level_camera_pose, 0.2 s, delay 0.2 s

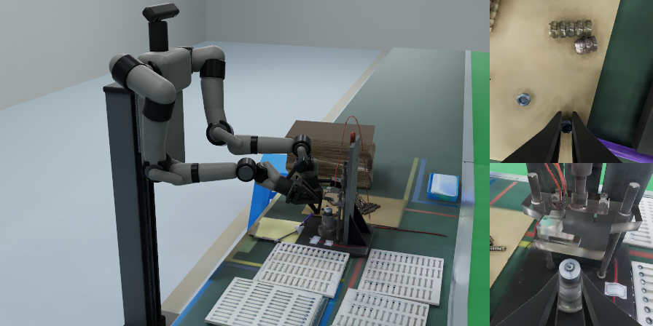R 225 734 1676, 92 37 -12, -13 -1 -99, 19. L 254 853 1849, 25 97 -5, -17 -1 -99, 9. Base. Camera 868, 0 34 94, 100 0 0
R556684669592537488487499401019 L564713712525597495483499401009 B500500500

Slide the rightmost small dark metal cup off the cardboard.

R556684669592537488487499401020 L564713713526596494483499401020
